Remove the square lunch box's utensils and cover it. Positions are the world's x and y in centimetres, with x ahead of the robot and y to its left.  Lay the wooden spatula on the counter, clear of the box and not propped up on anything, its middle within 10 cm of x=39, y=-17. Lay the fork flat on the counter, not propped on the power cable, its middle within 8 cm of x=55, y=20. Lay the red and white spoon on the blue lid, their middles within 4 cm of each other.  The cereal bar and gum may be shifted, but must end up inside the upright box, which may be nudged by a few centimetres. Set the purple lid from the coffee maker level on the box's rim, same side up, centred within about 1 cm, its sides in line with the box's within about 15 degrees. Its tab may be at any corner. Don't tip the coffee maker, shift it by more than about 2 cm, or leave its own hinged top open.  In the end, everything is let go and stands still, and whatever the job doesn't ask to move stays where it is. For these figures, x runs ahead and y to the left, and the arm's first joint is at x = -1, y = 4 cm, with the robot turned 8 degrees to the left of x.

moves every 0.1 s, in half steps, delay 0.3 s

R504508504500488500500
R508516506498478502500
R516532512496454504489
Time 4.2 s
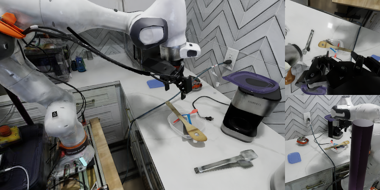C535 R534591372514599502443507582088e405519356

R524544518496436504489
R534554525496422506484
R538560527496414506492
R540560529496410508486
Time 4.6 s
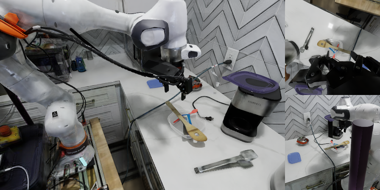C535 R535594373512599501430507571076e408519357

R544558529496408506492
R546554529496408506486
R548552527496408506492
R546548525496414506483
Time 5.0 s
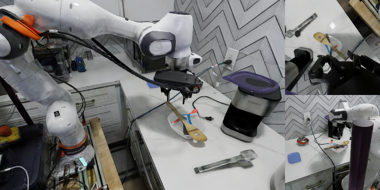C535 R538603376507600502408506540063e415519358

R546544525496420506490
R540536521496434504492
R536528519498444502500
R530516515500458502500
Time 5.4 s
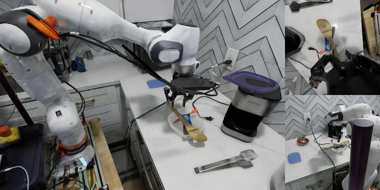C535 R542612380502600501400502496045e424519362

R526508510502470500500
R522500508502480500500
R516496506502488500500
R514494506504494498500
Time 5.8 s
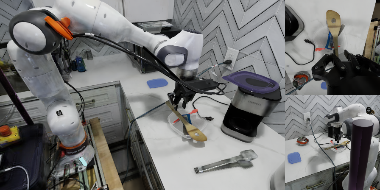C535 R545618382500600499405499469041e430520365

R512494506
R510494504
R510494506
R510494504
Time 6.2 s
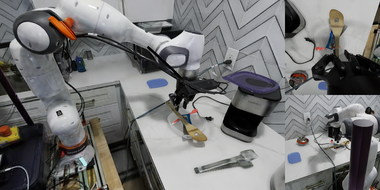C535 R546618382500600498406499465041e431521366

R508496504
R504500502
hold
hold
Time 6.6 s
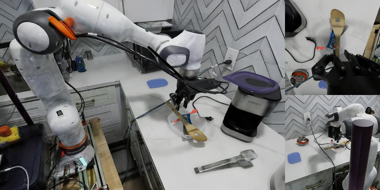C535 R547617383500600500407500464041e431521366

hold
hold
hold
hold
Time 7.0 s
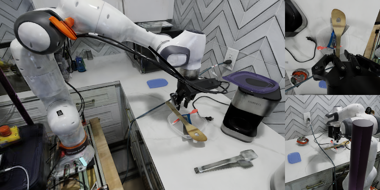C535 R547618383500600500407500463041e432521367

R500518502500498500500
R500538504
R500560504
R496576504
R494572502
R492562502
R492544500
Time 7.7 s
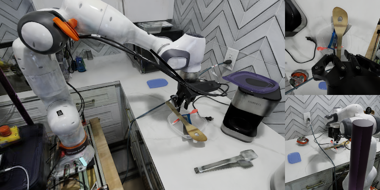C535 R548622383501600500407501463041e433521368

R492530500
R492520500
R492514500
R490510500
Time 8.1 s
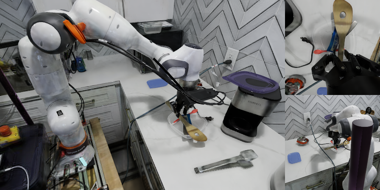C535 R548631384500600500407500463041e437522370

R490508500
R490506500
R490506500
R490506500
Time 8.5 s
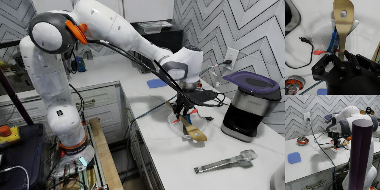C535 R548632384500600500407500463041e437522370

R490504500
R492502500500498500460
R494498500500498500460
R494498500500500500462
R496496500500500500472
